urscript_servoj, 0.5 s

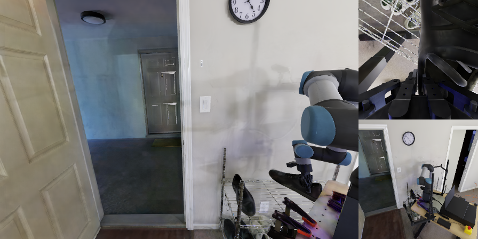R joints -252 -15 99 -156 -106 -64, 214 -431 -170, -35 19 -92, -12 -98 -16, 6. Camera 77 637 519, 78 -56 -27, -59 -81 -4
servoj([-4.3944, -0.2580, 1.7210, -2.7211, -1.8492, -1.1146])
rq_move(238)

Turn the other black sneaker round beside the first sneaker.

servoj([-4.3893, -0.2637, 1.7163, -2.7203, -1.8479, -1.1295])
rq_move(254)
